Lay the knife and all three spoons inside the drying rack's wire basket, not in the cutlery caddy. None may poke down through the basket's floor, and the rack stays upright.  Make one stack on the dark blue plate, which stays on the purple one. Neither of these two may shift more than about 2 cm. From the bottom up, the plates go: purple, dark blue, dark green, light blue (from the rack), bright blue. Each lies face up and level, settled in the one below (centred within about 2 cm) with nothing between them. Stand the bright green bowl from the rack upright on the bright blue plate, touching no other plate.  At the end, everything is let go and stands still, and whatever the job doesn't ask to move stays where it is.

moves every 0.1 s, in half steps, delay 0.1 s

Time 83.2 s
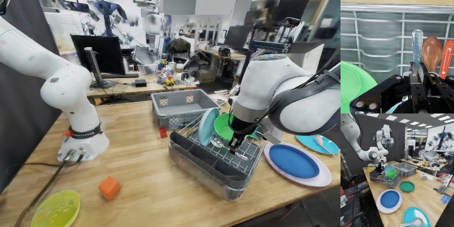C533 R563604347505600503434505425008e620455288

R481544526506502500492
R481536526506502500492
R481530526506502500492
R481526524506502500492
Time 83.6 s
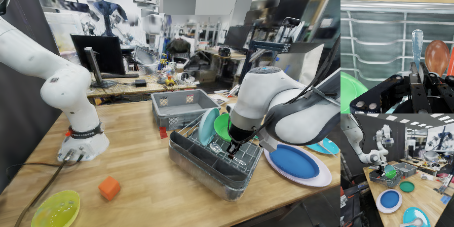C533 R564610347505600503434506425008e618459292

R481522524506502500492
R483522523506502500492
R483522523506504500492
R482522521506504500492
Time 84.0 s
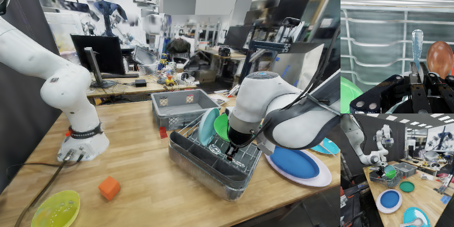C533 R563614347505600504434506425008e616461293

R482518521
R482512521
R482506521
R483504523
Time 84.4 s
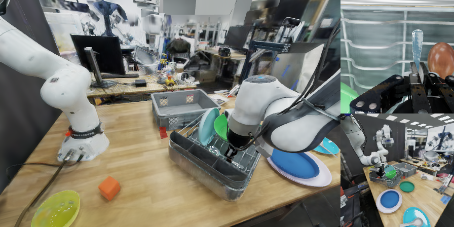C533 R563616347505600504434506425008e615462294

R485502522
R487504517
R491504510
R496504506500500500514
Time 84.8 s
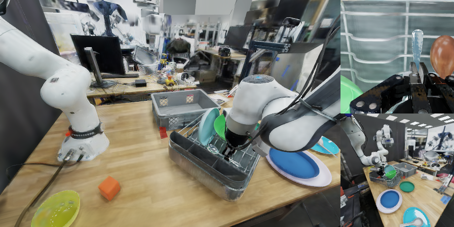C533 R562616350505600506433508426008e614463295

R499502503500500500507
R500500500500500500507
hold
hold
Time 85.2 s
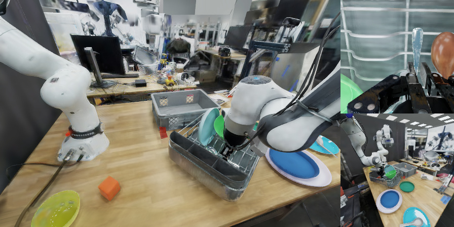C533 R561617350505600506433508426015e614464295

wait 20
R500472500
R500448500
R502406499
R504372494
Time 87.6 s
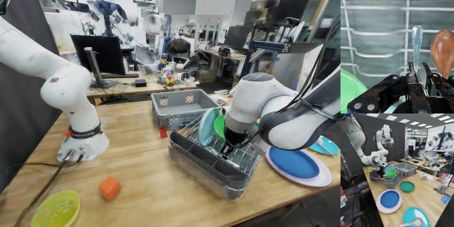C533 R561615351504600507433508426015e614463294

R507348491496504499500
R511336490494506502500
R527358499493512505500
R542384506491516505500
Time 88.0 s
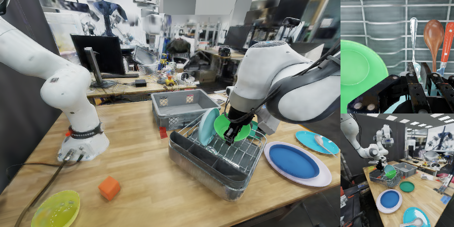C533 R559595352504600508431509428015e622453286

R563432522492520507500
R576468535490520508500
R578492541490520508500
R579502544490518508505
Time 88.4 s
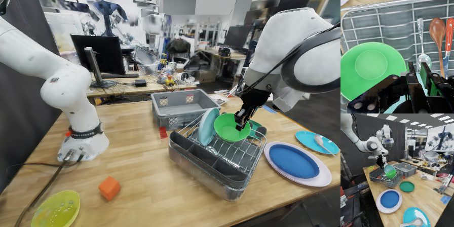C533 R568580356501600506422505438015e630446278

R577502549492518507505
R572502549492518507500
R573500551494518508500
R572500553494516508500
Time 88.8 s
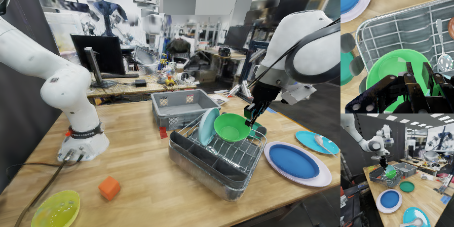C533 R579580363499600504416502446020e633446279

R569500552495516510500
R569504557495516510500
R567508559495518510500
R566510562495516510500
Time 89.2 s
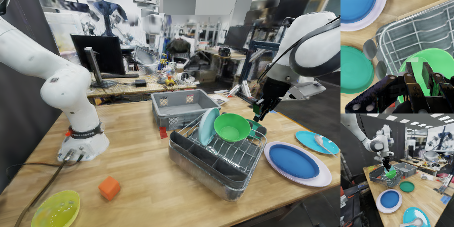C533 R593580371496600502410498457020e637446281

R563520565495518510500
R562528569495518510500
R561534570495516510500
R559542571495516510505
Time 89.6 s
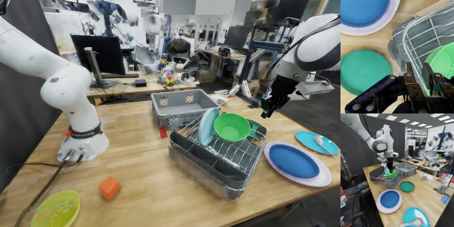C533 R604580377494600502406495466020e639447283

R559548572496518512505
R557552571496518512500
R557558573498518511500
R557562573497518510500
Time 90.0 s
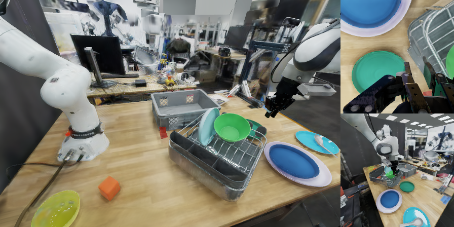C533 R614585384490600501403490477025e641449289

R555564572497516510500
R555566572497516510500
R556568574498518511500
R555568572500518511500
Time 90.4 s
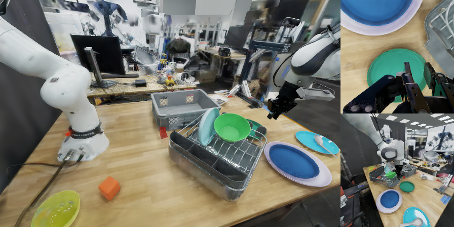C533 R624592391487599500402487488025e643454297

R557570573500518511500
R557570573500516511500
R557570571500516511500
R554568570500516511505
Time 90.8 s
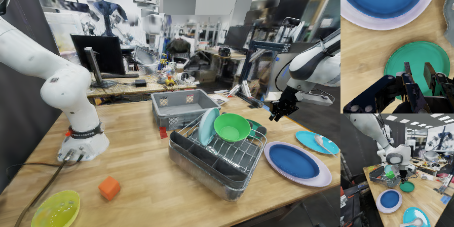C533 R634599397484599501401484499025e646460305

R548564564500514511505
R539558558499512509500
R531550553499510509500
R522542545499508509500
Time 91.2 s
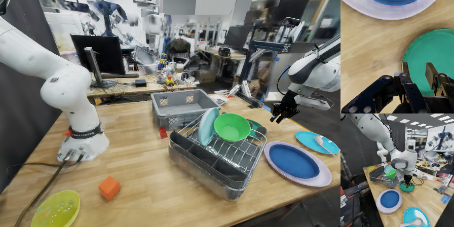C533 R643607405482598502402482509030e650468312

R515534537499504509500
R511530530499504509500
R509526526499502509500
R509526525498502507500
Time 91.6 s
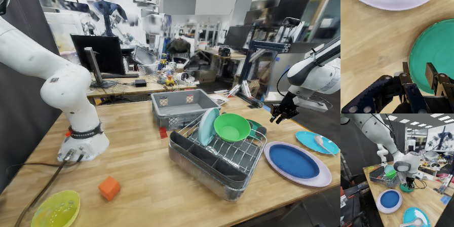C533 R646611408481598503403480513030e651471315

R509526525498502507500
R508526523498502507500
R510526522497504510500
R507524519496502508500
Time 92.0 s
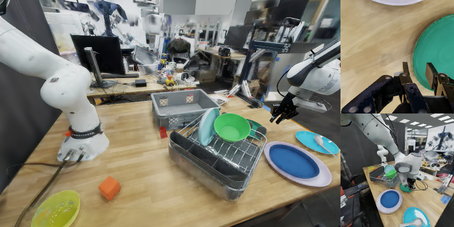C533 R648612410480598503403480514030e652473316

R503520516496502508500
R499516515498500507500
R498514513498500507500
R498514511498500507500
